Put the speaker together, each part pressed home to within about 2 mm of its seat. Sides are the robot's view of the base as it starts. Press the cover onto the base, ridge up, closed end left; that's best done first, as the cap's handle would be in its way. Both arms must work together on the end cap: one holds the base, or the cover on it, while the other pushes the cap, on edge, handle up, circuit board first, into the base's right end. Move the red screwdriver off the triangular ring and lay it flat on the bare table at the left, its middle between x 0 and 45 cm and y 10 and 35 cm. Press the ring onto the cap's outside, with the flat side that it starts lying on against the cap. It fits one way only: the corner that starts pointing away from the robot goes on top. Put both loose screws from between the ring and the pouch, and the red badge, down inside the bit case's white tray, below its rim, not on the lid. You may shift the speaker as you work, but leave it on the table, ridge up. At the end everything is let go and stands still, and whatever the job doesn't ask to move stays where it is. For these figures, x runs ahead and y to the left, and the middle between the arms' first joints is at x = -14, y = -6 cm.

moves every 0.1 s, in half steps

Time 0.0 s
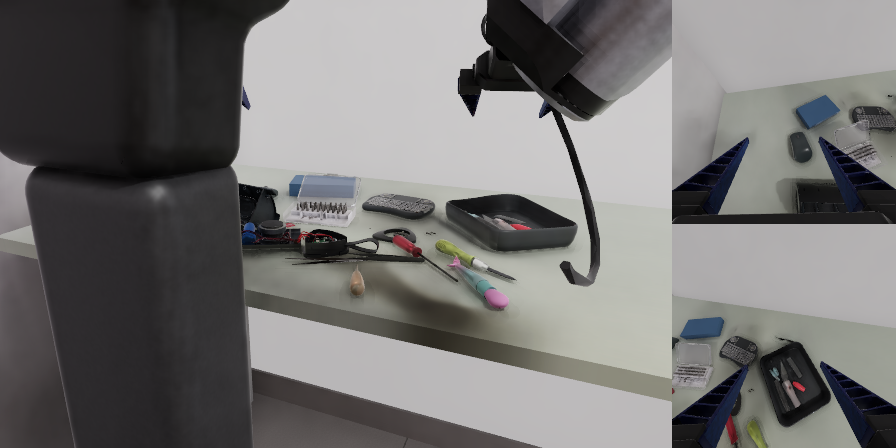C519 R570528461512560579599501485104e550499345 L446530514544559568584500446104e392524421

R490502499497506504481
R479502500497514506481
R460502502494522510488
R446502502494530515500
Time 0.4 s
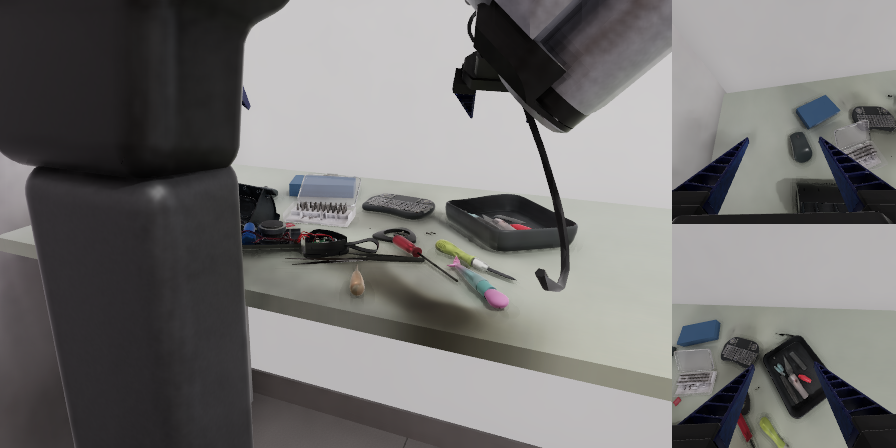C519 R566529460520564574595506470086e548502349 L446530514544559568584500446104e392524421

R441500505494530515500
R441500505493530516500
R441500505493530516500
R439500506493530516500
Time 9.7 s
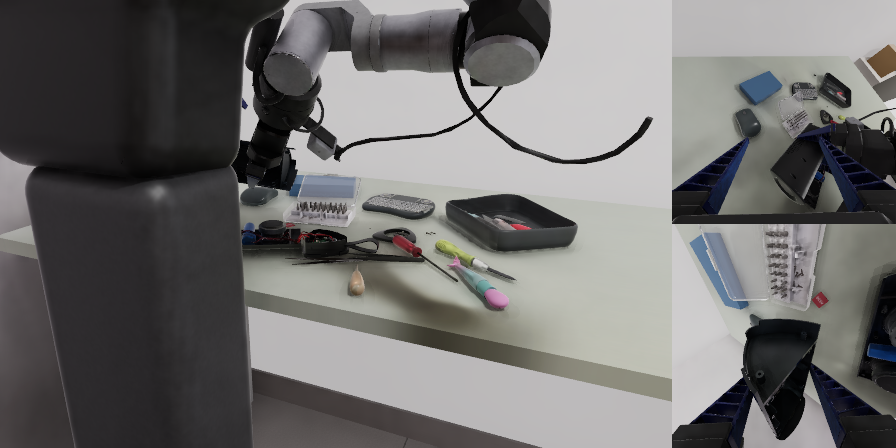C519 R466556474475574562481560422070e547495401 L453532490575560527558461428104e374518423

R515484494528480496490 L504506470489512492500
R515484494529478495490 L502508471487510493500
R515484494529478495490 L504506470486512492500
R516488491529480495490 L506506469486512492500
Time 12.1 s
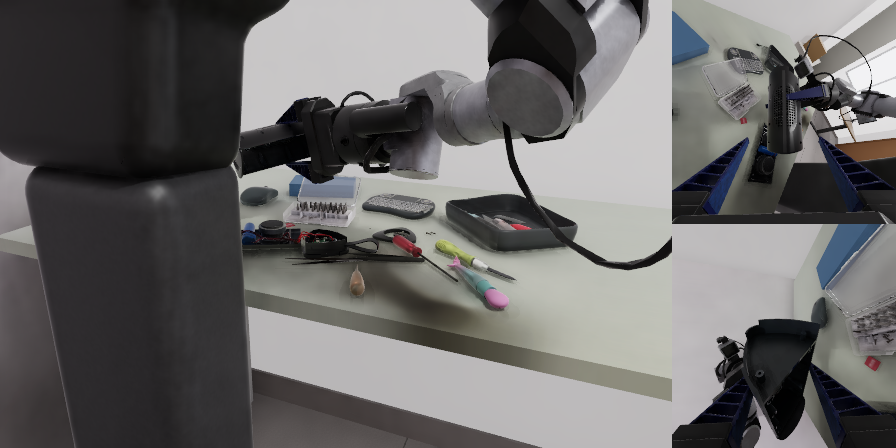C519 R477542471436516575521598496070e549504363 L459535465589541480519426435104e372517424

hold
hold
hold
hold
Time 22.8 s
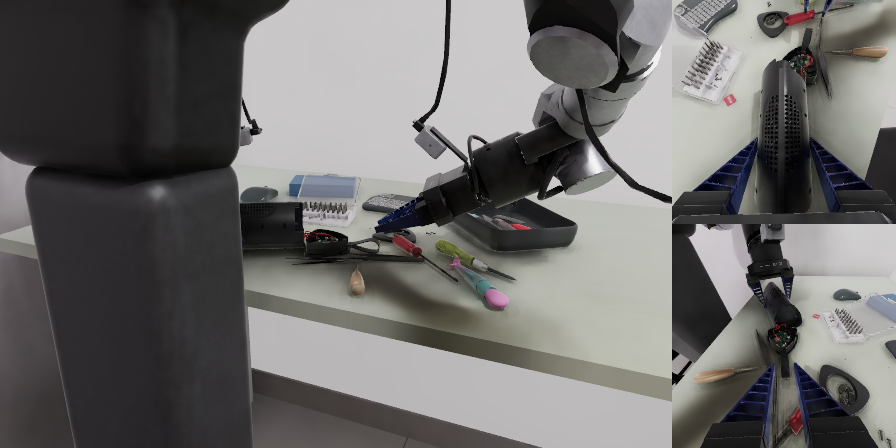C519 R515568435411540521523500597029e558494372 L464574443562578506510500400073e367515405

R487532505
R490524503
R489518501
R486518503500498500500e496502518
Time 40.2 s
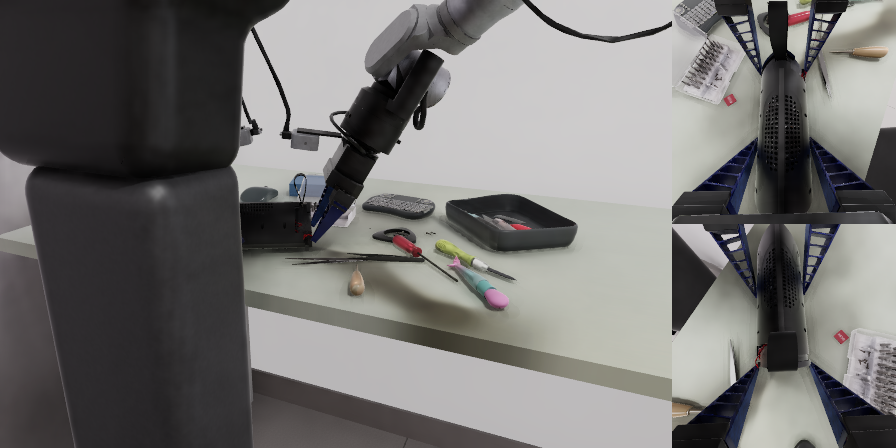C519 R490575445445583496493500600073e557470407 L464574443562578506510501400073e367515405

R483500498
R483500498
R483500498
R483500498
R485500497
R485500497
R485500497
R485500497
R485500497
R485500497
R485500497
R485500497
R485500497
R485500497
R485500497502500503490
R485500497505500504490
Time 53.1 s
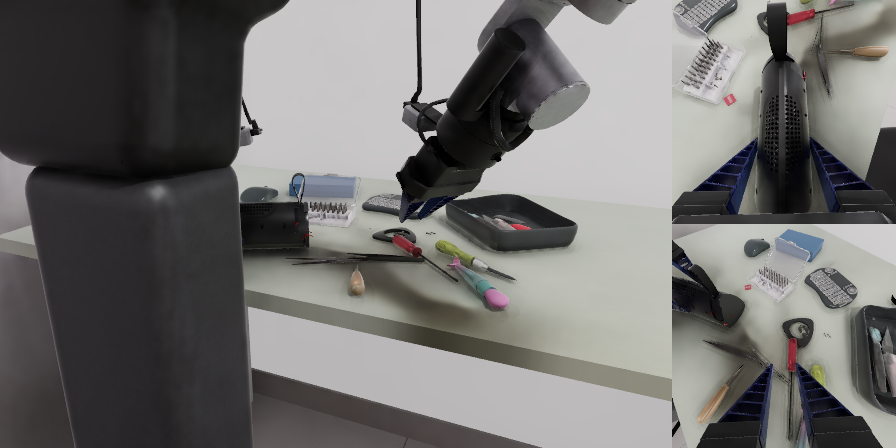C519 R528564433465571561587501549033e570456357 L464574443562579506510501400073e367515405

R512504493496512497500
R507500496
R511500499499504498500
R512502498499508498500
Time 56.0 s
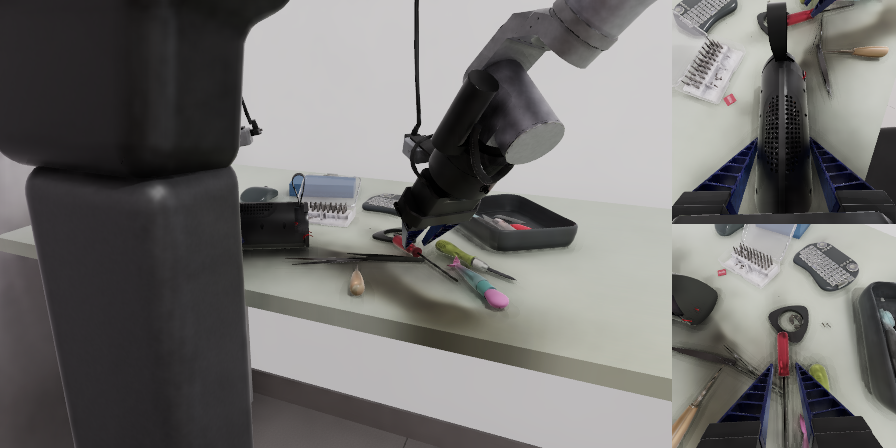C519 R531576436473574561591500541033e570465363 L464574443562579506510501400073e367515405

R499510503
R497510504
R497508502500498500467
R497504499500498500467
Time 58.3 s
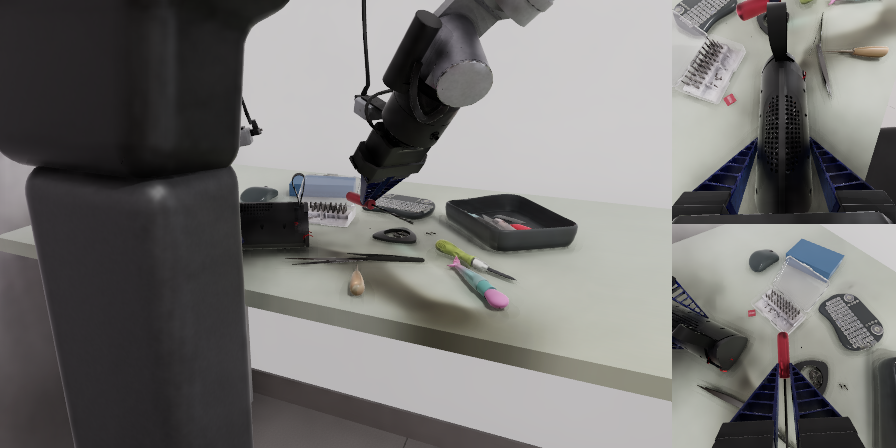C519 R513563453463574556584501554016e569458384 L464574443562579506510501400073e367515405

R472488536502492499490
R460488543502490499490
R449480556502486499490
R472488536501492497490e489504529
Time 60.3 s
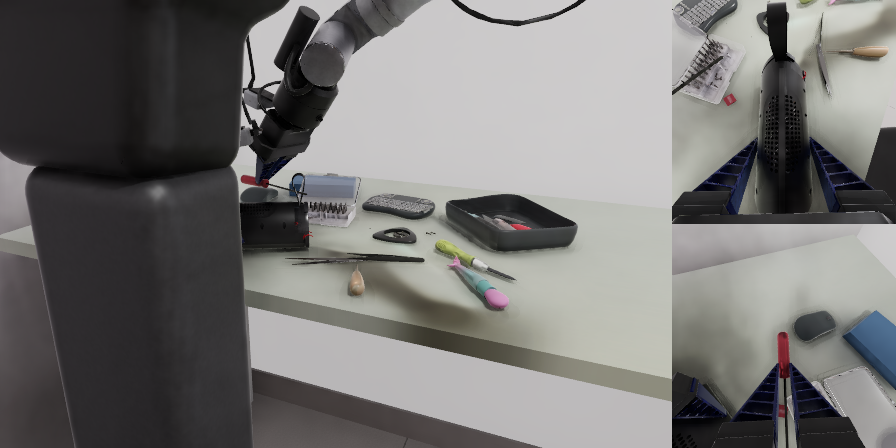C519 R464563484449575542564500577016e540466425 L464574443562579506510500400073e367515405

R448510526500494500490
R431508529500490500490
R439512534502492499490e445530521
R440522531502494499490e451548511
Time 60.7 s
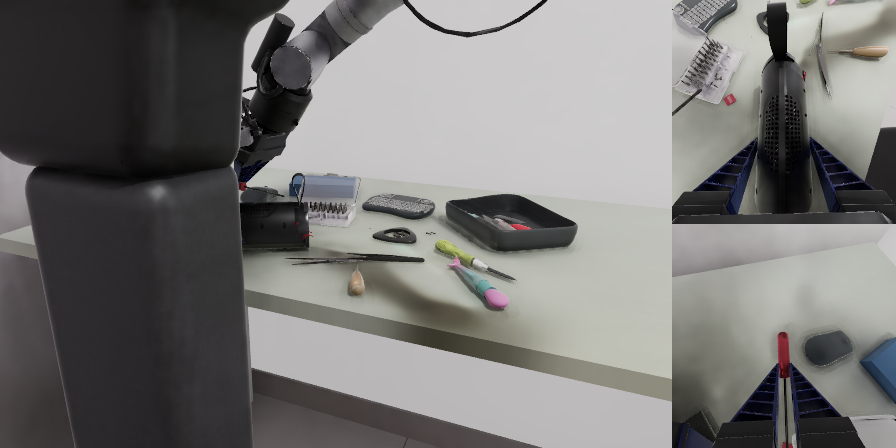C519 R451566489447576539559500581016e529468431 L464574443562579506510500400073e367515405

R450518521
R461518520
R469526517
R467526511500498500490e469540497
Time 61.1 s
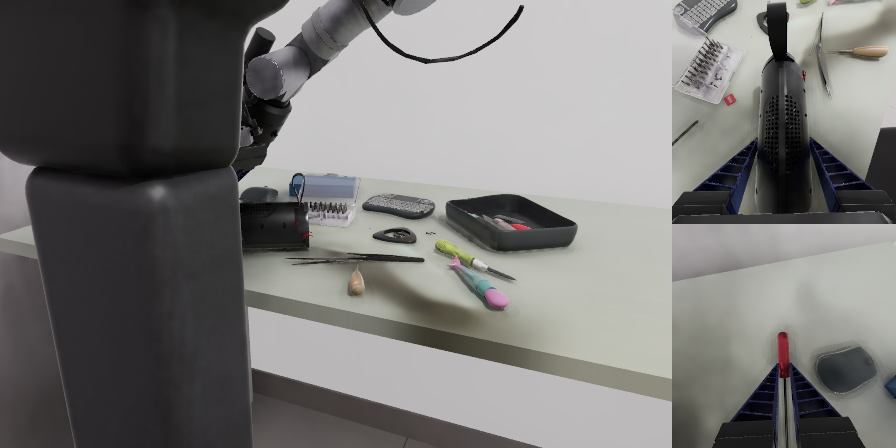C519 R443570492446575538559500581016e521474432 L464574443562579506510500400073e367515405

R484516509e486534492
R486510508
R486512508
R483514507
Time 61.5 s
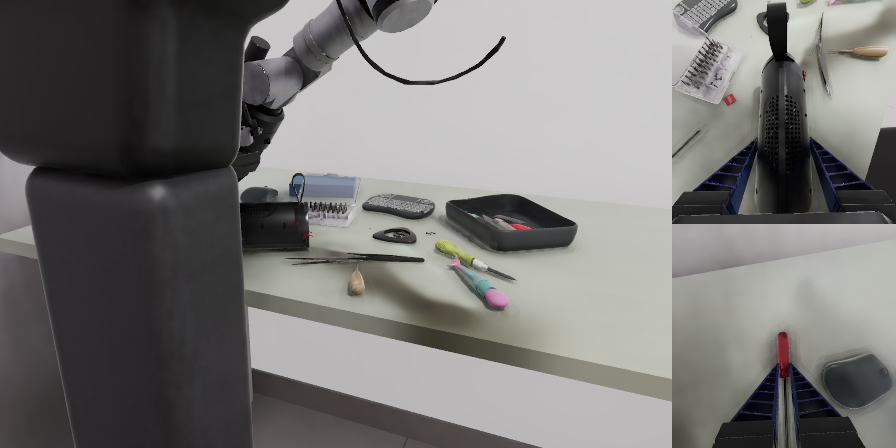C519 R439574493446575538558500582016e517480431 L464574443562579506510500400073e367515405

R490512506
R491510505e492520493
R491508505e493520492
R493504504
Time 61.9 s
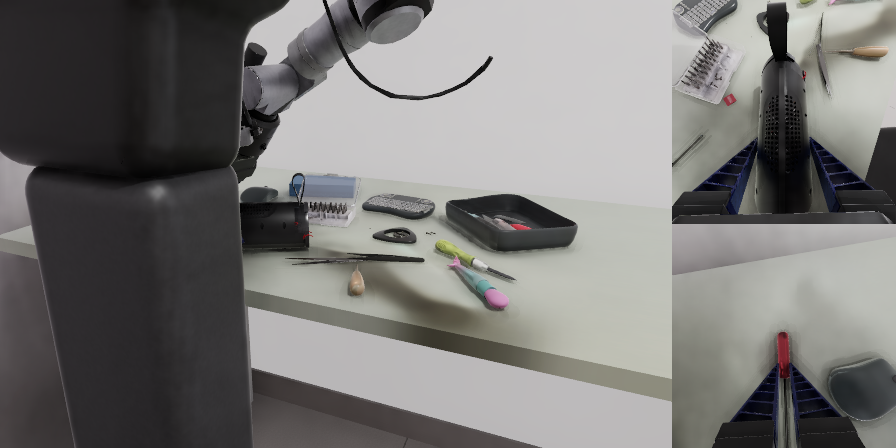C519 R438576493446576538558500582016e515483431 L464574443562579506510500400073e367515405

R497504504
R499508503
R498508501
R500506500
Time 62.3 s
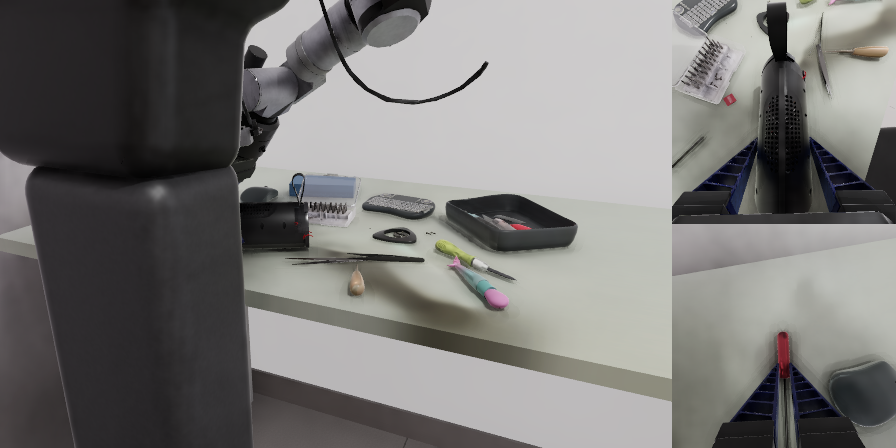C519 R437577494446575538558500582016e514484430 L464574443562579506510500400073e367515405

R502504499
R503504496
R503504496
R503504496
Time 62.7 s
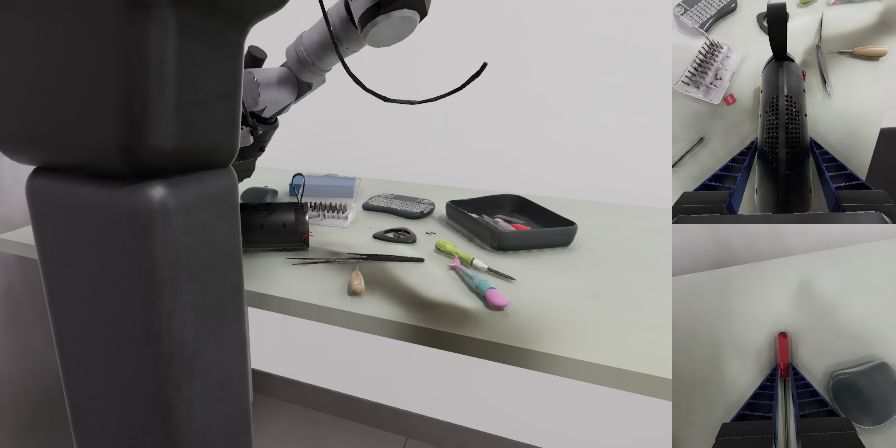C519 R437577494446575538558500581016e513484430 L464574443562579506510500400073e367515405

R503504498
R503504498
R503504498
R503504498
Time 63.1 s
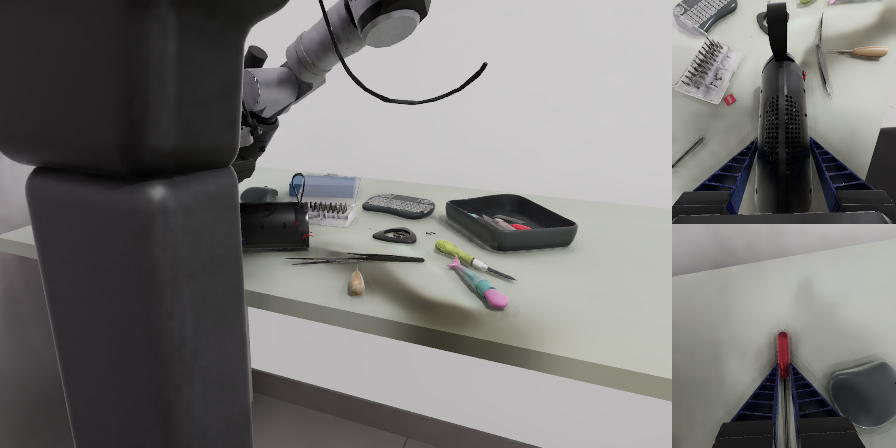C519 R437577494446575538558500582016e513484430 L464574443562579506510500400073e367515405

R503504496
R503504496
R503504498
R503504498
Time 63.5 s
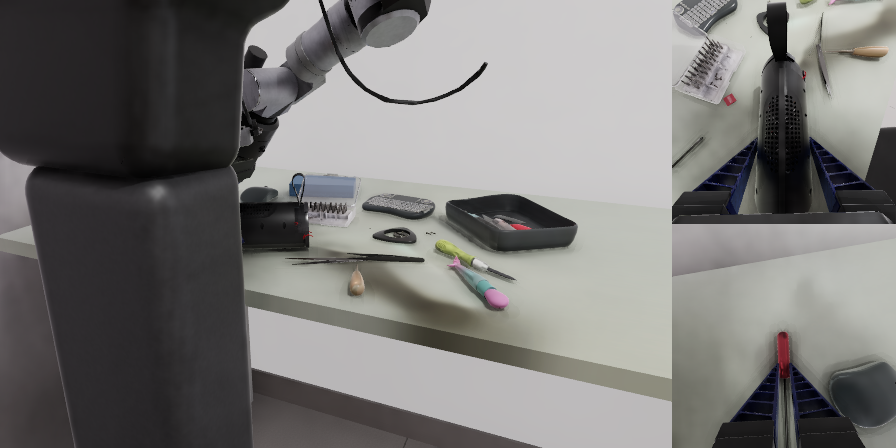C519 R437577494446575538558500582016e513484430 L464574443562579506510500400073e367515405

R503504498500500500514
R503504498500500500511
R503504498499500498509
R498494505
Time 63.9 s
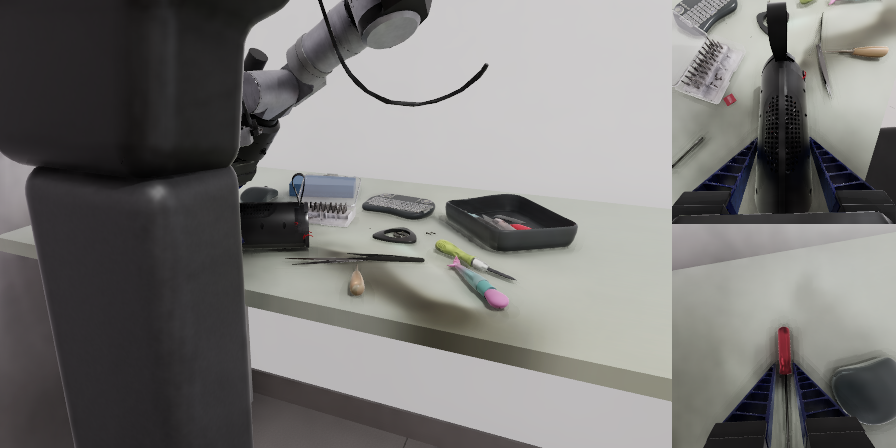C519 R438578493447576538558500582026e514485430 L464574443562579506510500400073e367515405

R497494506
R497496502
R498480501
R498464501
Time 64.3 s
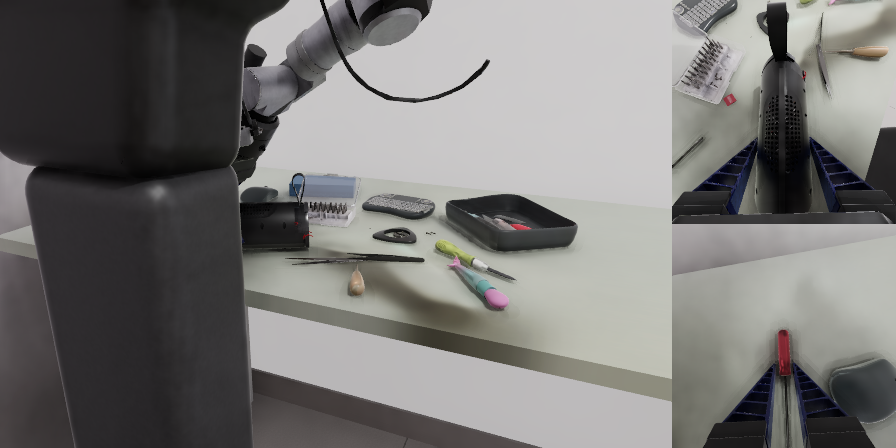C519 R437576494446576538558500581026e515483431 L464574443562579506510500400073e367515405

R504456500498506501500
R510456492496514500500
R517472486490522499500
R520488482486528499500
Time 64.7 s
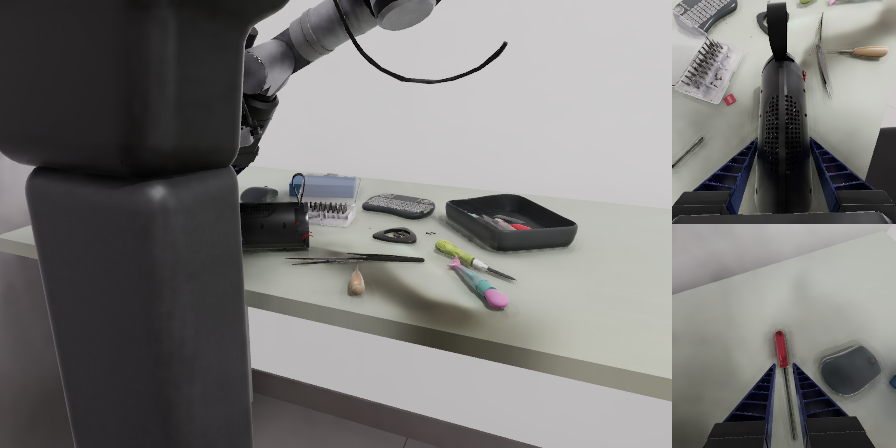C519 R441569492452578541569504573026e519479431 L464574443562579506510500400073e367515405

R526498481484532500500e519514489
R526500481484532500500e518516488
R526500481484532500500
R527498483484532500500
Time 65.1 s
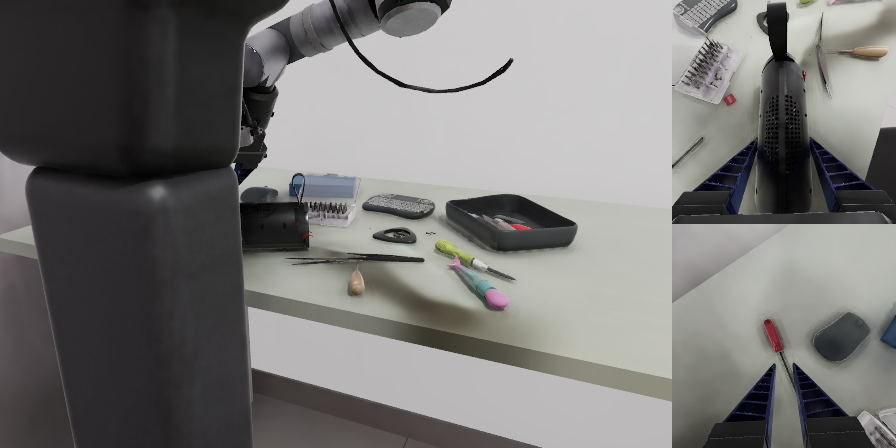C519 R446569489462583541584512553026e522481430 L464574443562579506510500400073e367515405

R527498483484532500500
R527498483486532499500
R527498483486534499500
R528500480484534500500
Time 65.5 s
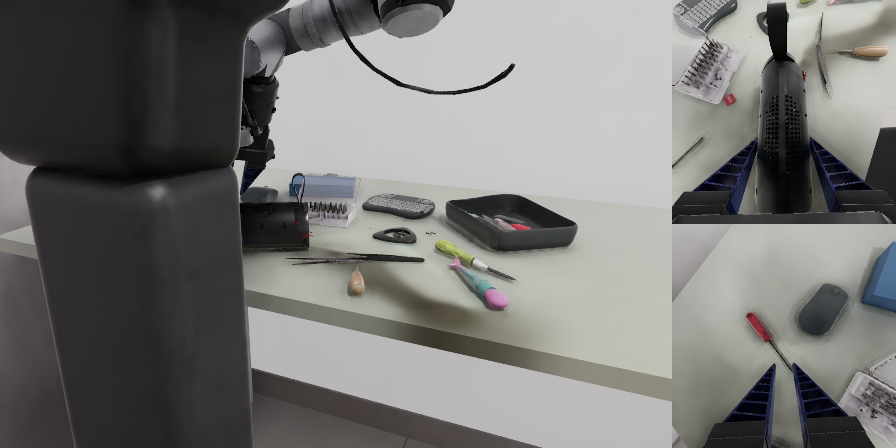C519 R452569485473588540594516529026e523481429 L464574443562579506510500400073e367515405

R527500483484532500500
R529500482484532500500
R527498483484532500500
R528500480484534500500
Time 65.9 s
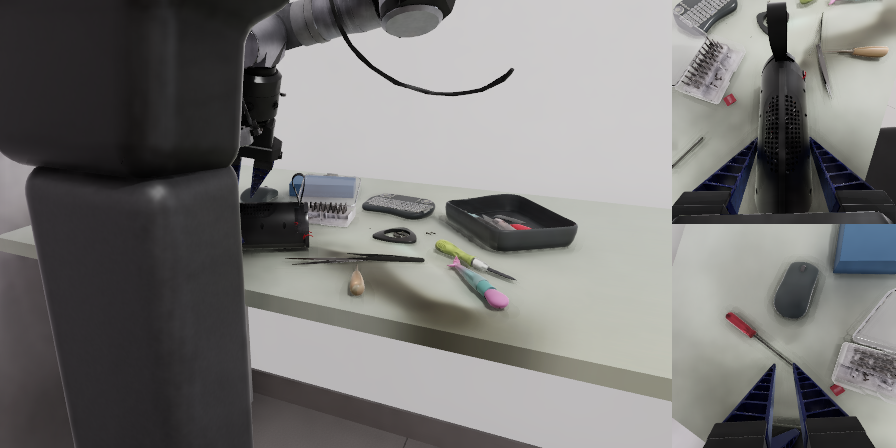C519 R458569482482592535598518503026e524481429 L464574443562579506510500400073e367515405

R529500482484534500500e502510495
R528500480483532498500
R527500483484534500500
R525498484484534500500
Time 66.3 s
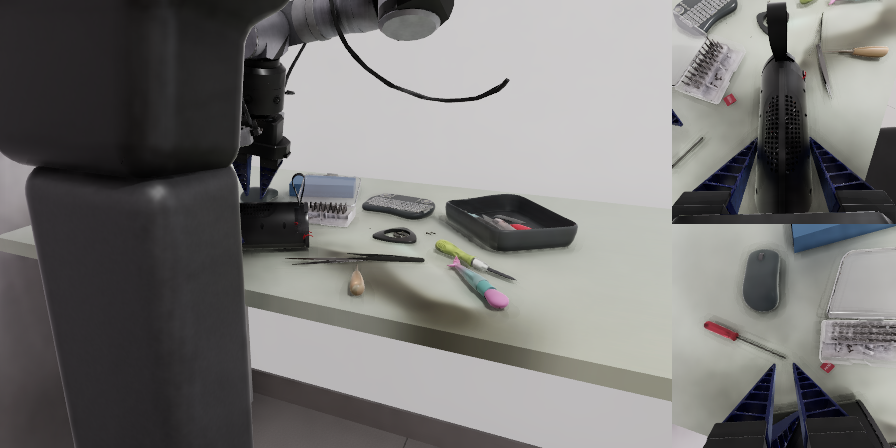C519 R464568478490596527596516477026e524482429 L464574443562579506510500400073e367515405

R529500482484534500500
R530500484483534498500
R531500481483534498500
R527500483484534500500
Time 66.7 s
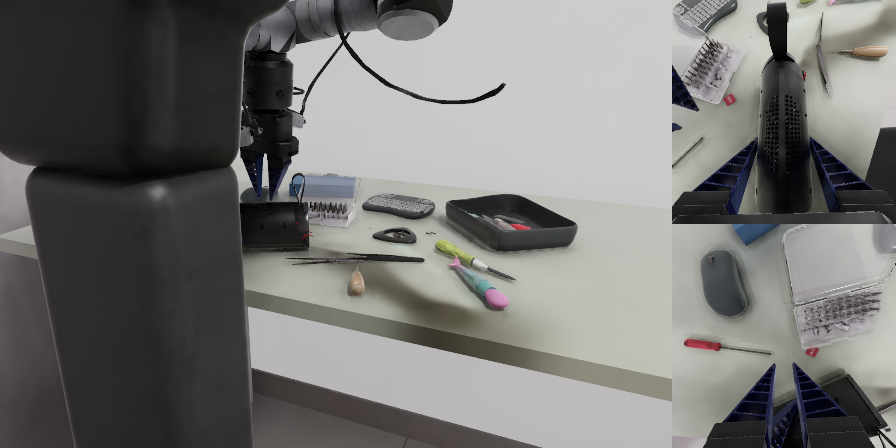C519 R469568474496599517587511453026e524482428 L464574443562579506510500400073e367515405

R526500481484534500500
R528500485486532499500
R519500489490520499500
R517500490493516499500
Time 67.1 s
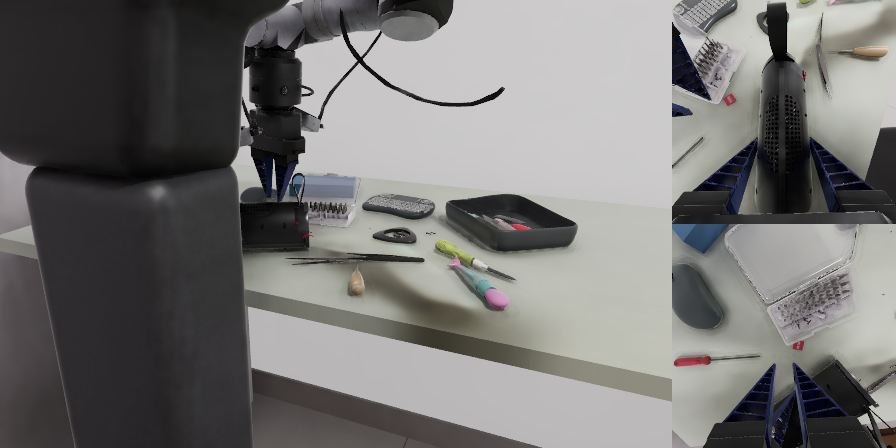C519 R474568471499600509577506436026e525482428 L464574443562579506510500400073e367515405

R515500490491516500500
R516502491491516500500
R512502493493514499500
R510500492495510498500
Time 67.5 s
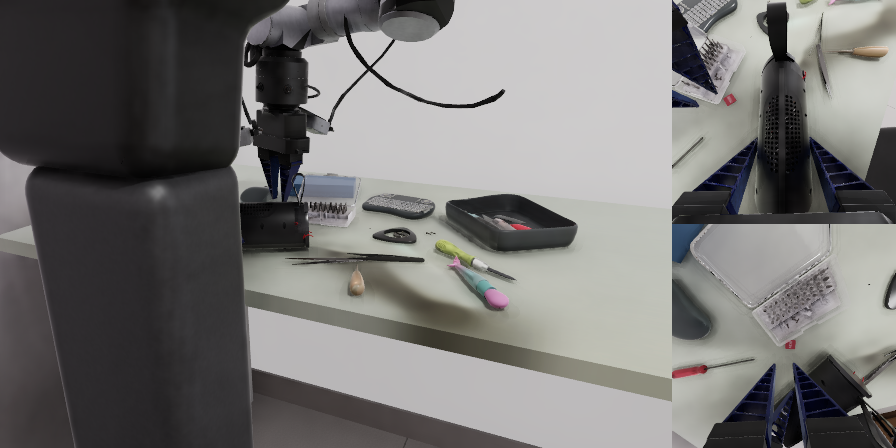C519 R476568470500600504570503429026e525482428 L464574443562579506510500400073e367515405

R510500492495510498500
R510500492493512499500
R510500494496512500500
R505502497498506501500
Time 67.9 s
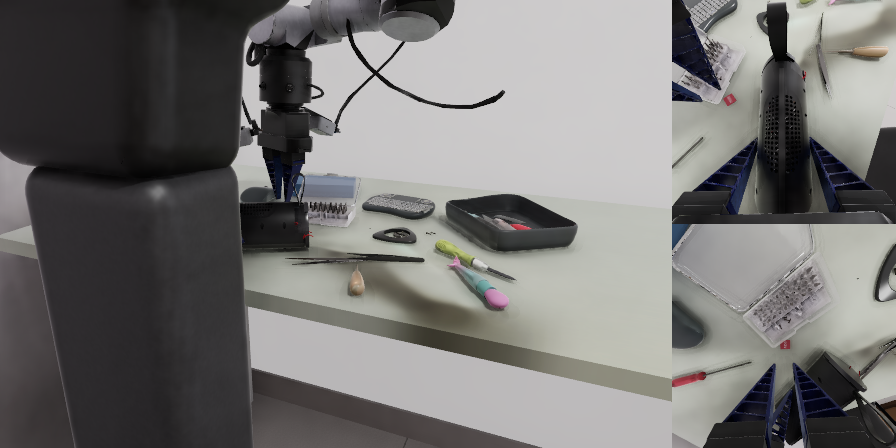C519 R478568469501600501565500424026e526482428 L464574443562579506510500400073e367515405

hold
hold
hold
R503518498
R506532499500498500500
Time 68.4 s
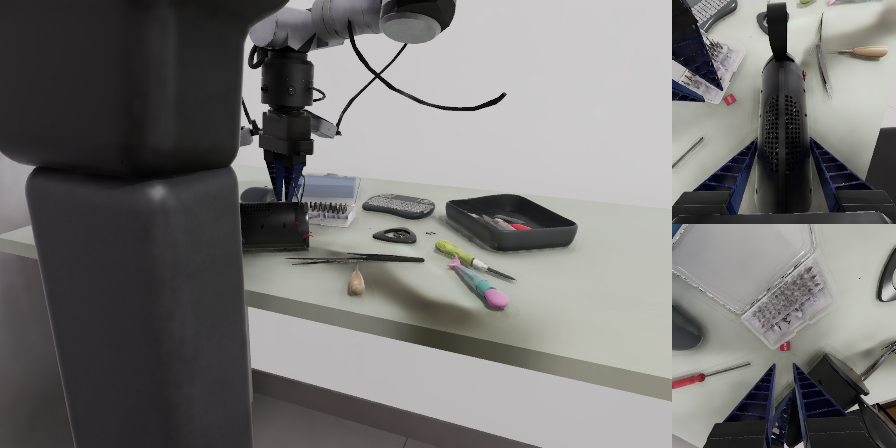C519 R478569469500600501565501424026e526483427 L464574443562579506510500400073e367515405

R505526497
R501522497
R500524500
R503526496499498498500
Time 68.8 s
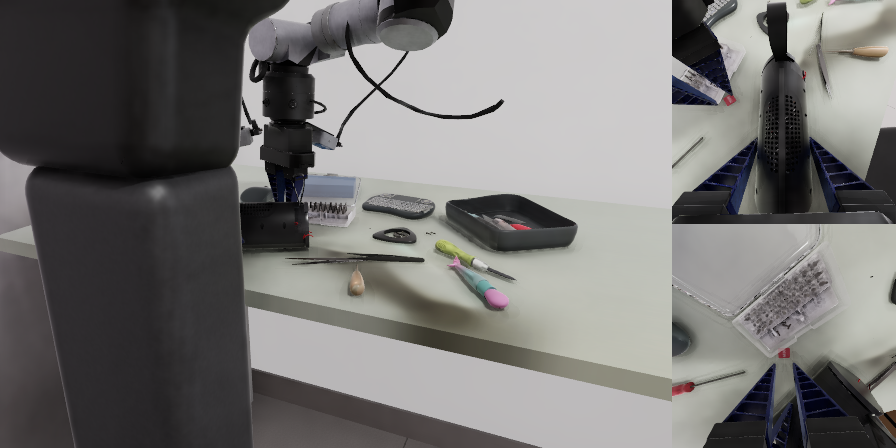C519 R479575468500600501566500424026e525485427 L464574443562579506510500400073e367515405

R502514499
R502512499
R500512500
R501514497
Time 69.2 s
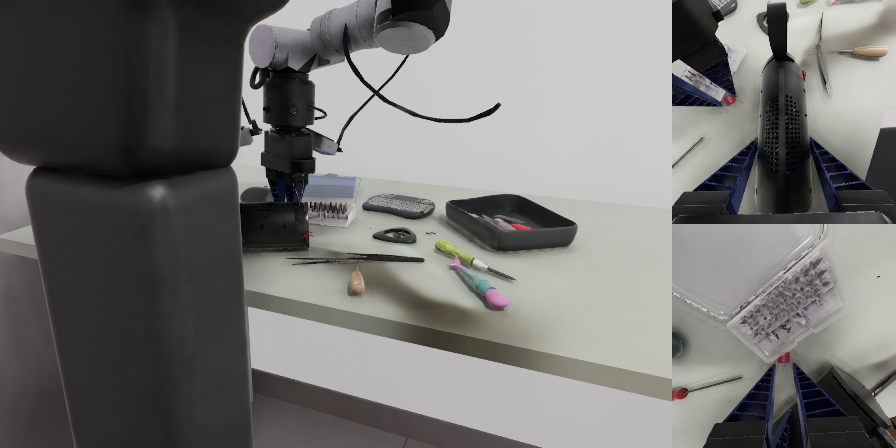C519 R479577468500600500566500425026e524486426 L464574443562579506510500400073e367515405

R499510498
R502510499
R500512500
R502512499
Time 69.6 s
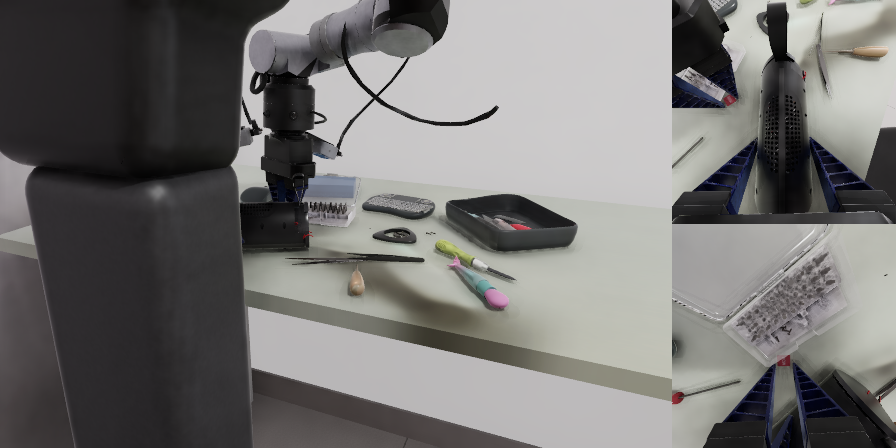C519 R479579468500600500566500425026e523487426 L464574443562579506510500400073e367515405

R499508498
R500504500
R500504500
R502504499
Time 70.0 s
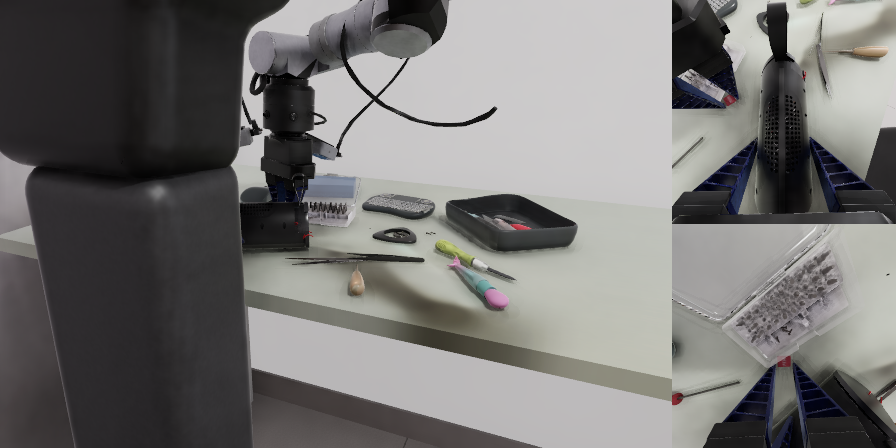C519 R479579468500600500566500425026e523487426 L464574443562579506510500400073e367515405

R502504499
R501504497
R501504497
R502504499
R502504499
R501504497
R501504497
R502504499
R502504499
R501504497
R501504497500500500490
R502504499500500500490
R503504496497500499494
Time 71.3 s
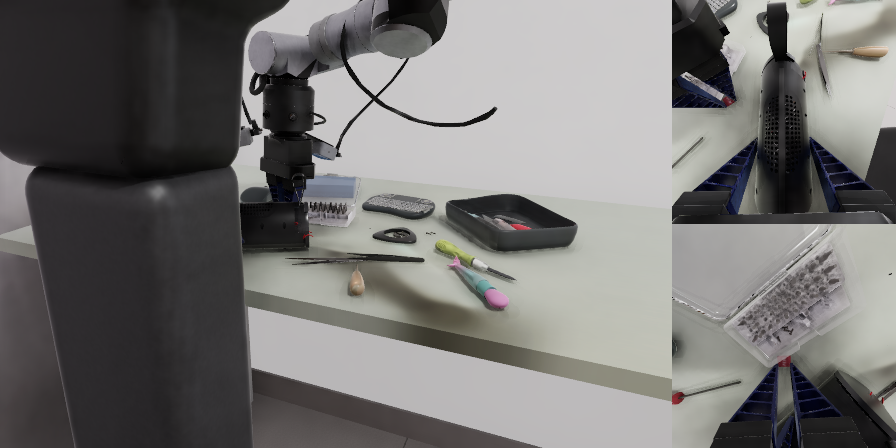C519 R478579469500600501566500425018e523487426 L464574443562579506510500400073e367515405

R503504496
R503504496
R503504496
R503504496
R503502496
R503496496
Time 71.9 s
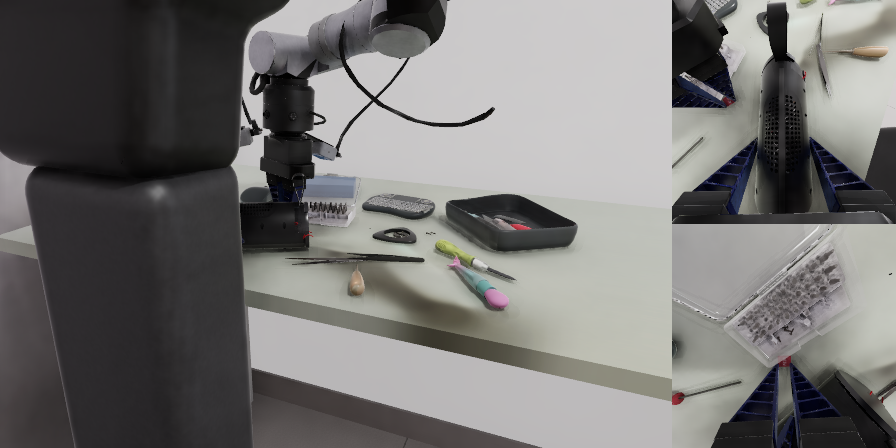C519 R478579469500600500566500425017e522487426 L464574443562579506510500400073e367515405

R503490496
R502472499
R499458503
R498460505
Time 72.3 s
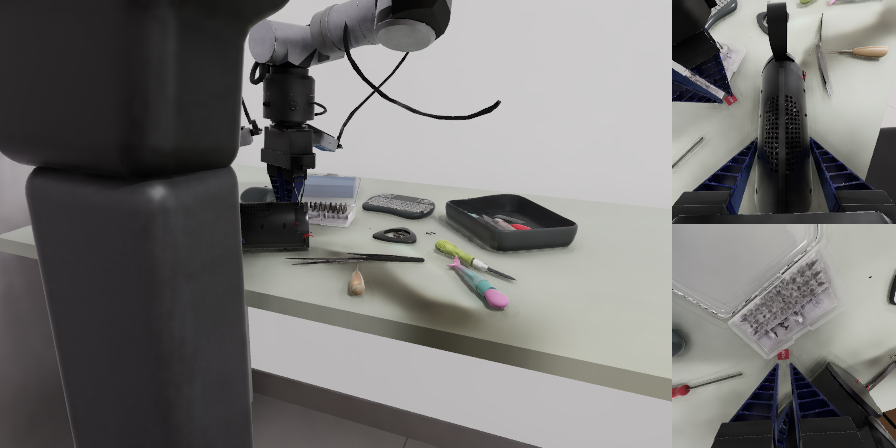C519 R479574468501600499566499425017e524485427 L464574443562579506510500400073e367515405

R499470503
R499484503
R498494501
hold
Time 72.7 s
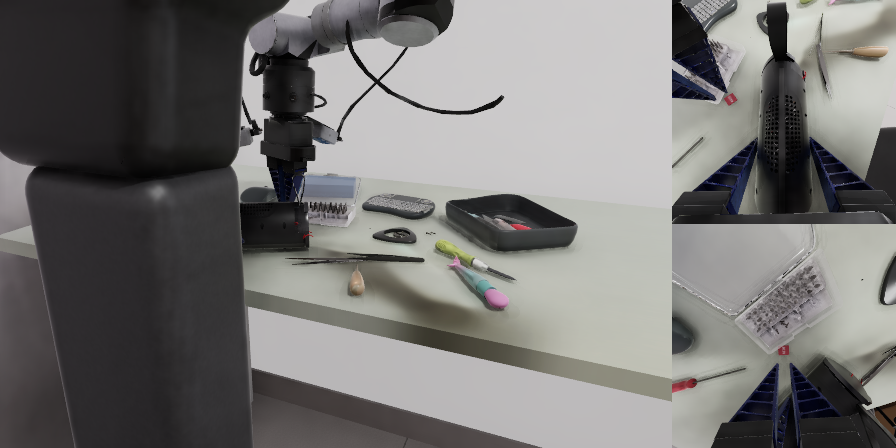C519 R479572468501600499566499425017e525484427 L464574443562579506510500400073e367515405

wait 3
R503510501502498499509
R505524502503496501509
R504530500500496500506
R503526498
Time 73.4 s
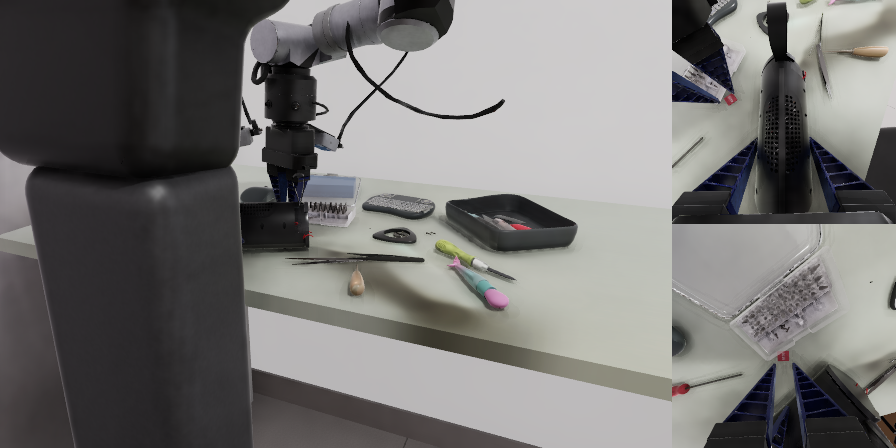C519 R479575468500600500567500426025e525485426 L464574443562579506510500400073e367515405

R499520498
R499518498
R500514500
R500512500
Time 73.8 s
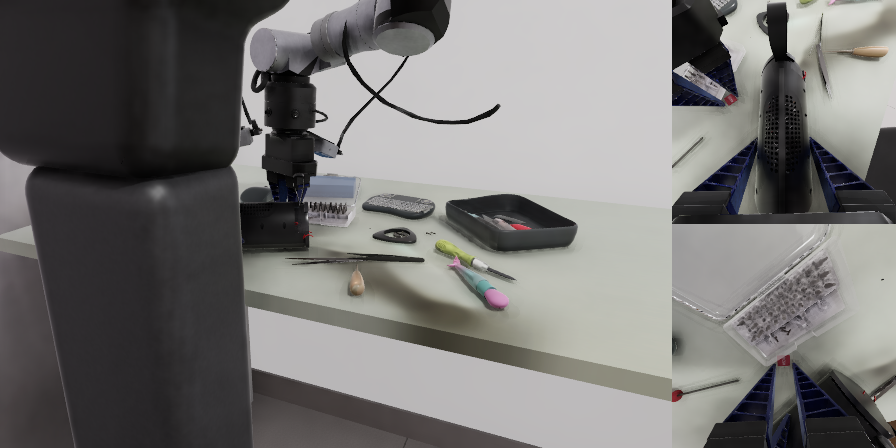C519 R479578468501600500567500426025e523487426 L464574443562579506510500400073e367515405

R500508500
R499506498
hold
hold
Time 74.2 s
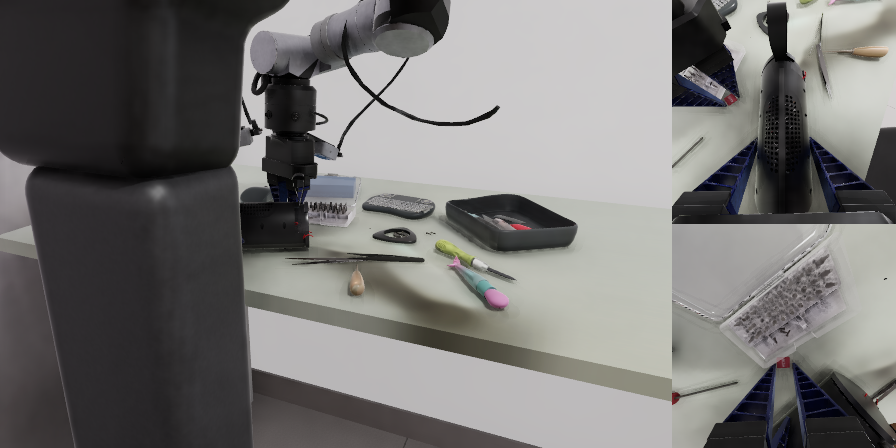C519 R479579468501600500567500426025e523487426 L464574443562579506510500400073e367515405

R498502501500500500490
R498502501500500500490
R500502500500500500493
hold
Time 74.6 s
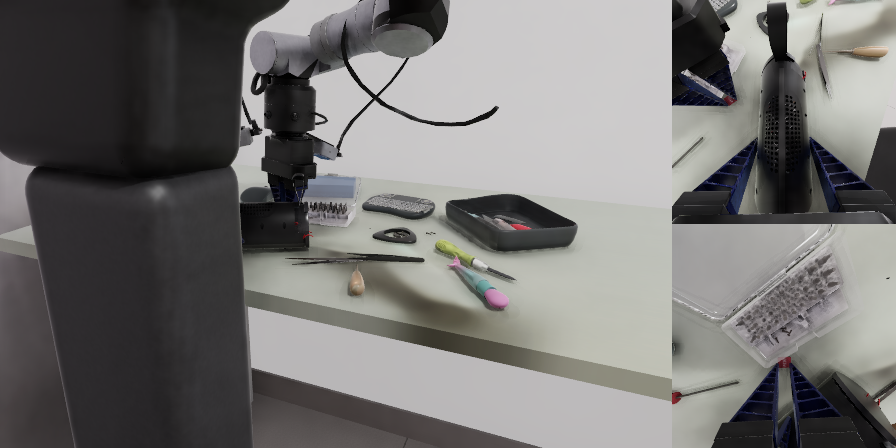C519 R479579468500600500567500426017e523487426 L464574443562579506510500400073e367515405

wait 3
R502500499
R502494499
R502488499
R498470501
R496454505
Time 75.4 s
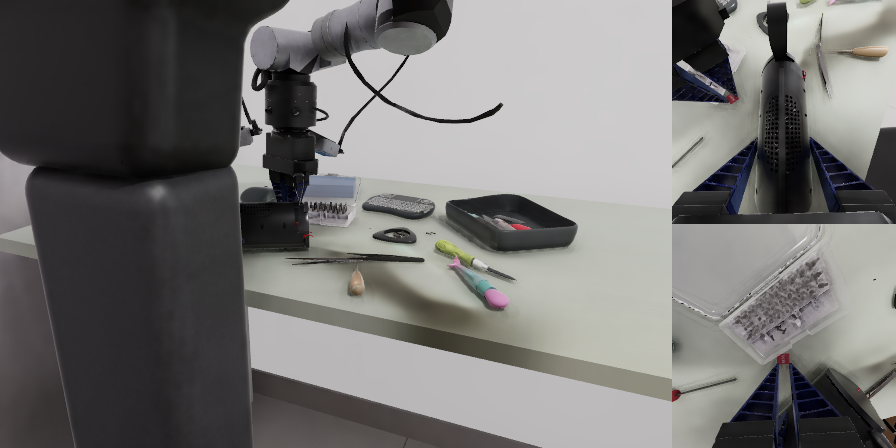C519 R480576467501600499567499426016e524486426 L464574443562579506510500400073e367515405

R495456507
R494468506
R495482503
R496490505
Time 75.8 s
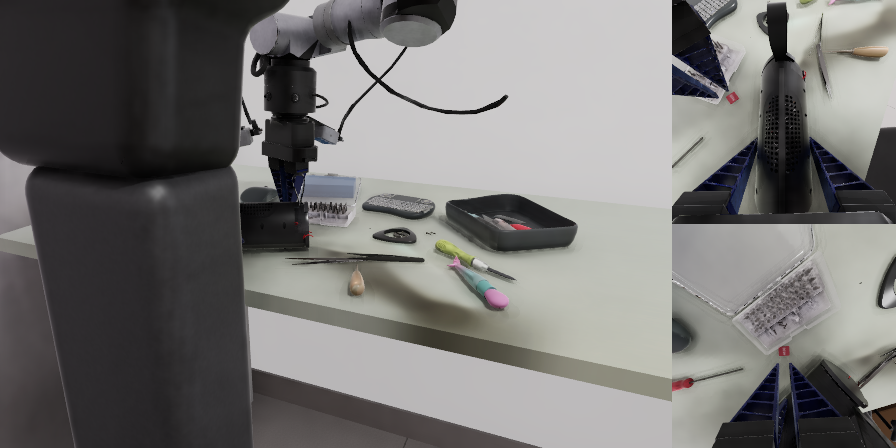C519 R480572468501600500567499426016e526484427 L464574443562579506510500400073e367515405

R497494504
R496494505
R496494505
R495494503
R497496502
R498496501
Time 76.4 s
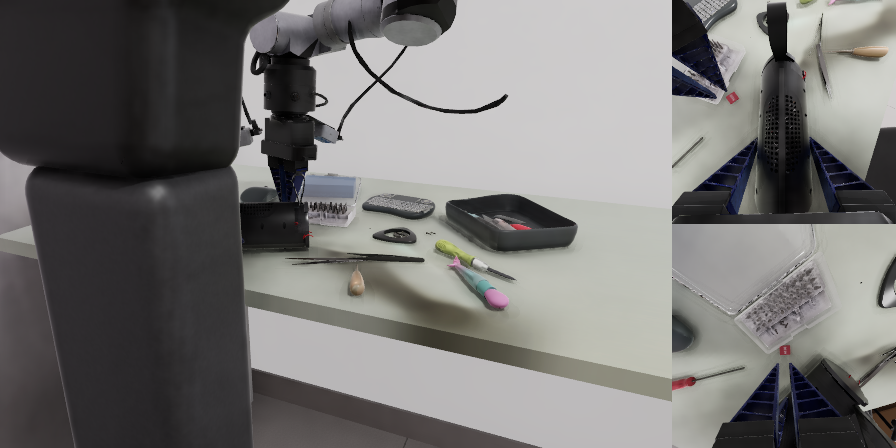C519 R479571468501600500567500426016e526484427 L464574443562579506510500400073e367515405

hold
hold
hold
hold
R503514498500500500511
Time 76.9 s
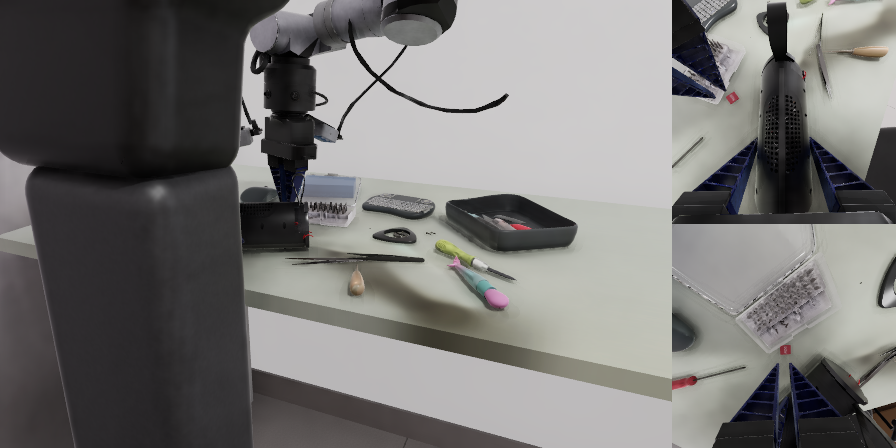C519 R479571468500600500567500426016e526483427 L464574443562579506510500400073e367515405

R505526497501500502511
R506528494500500500507
R504522495
R502520499
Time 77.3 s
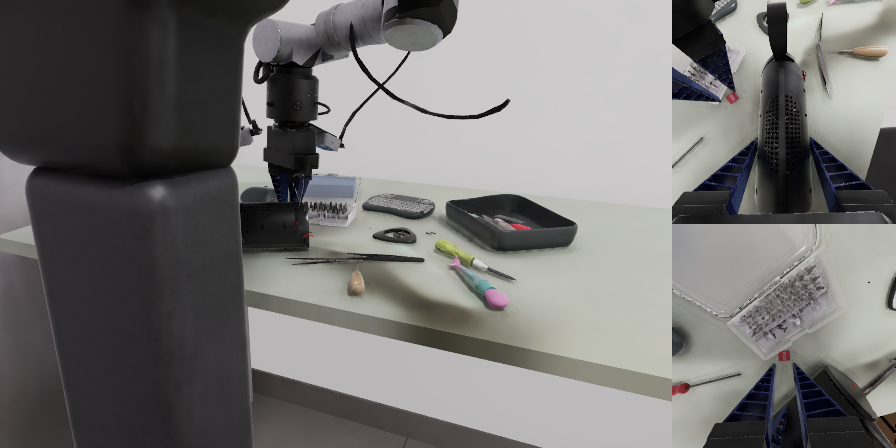C519 R480575468500600501567501426026e526485426 L464574443562579506510500400073e367515405

R499518498
R499516498
R499516498
R501514497
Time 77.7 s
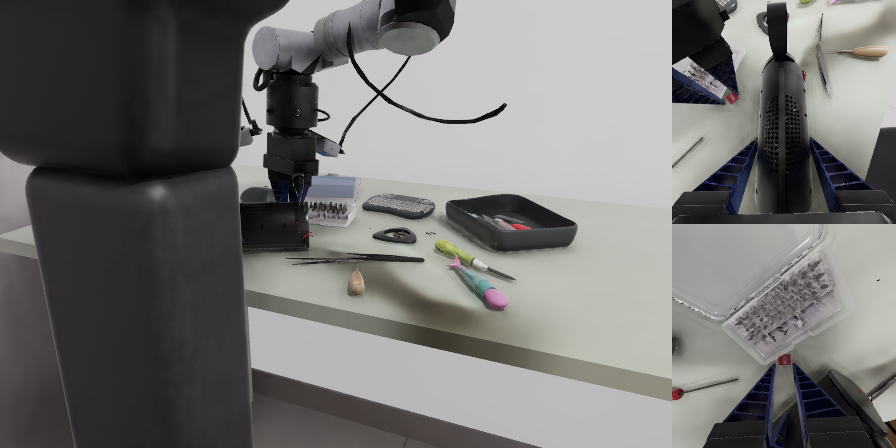C519 R480578468500600500567500426026e525487426 L464574443562579506510500400073e367515405

R501512497
R499510498
R499510498
R500508500
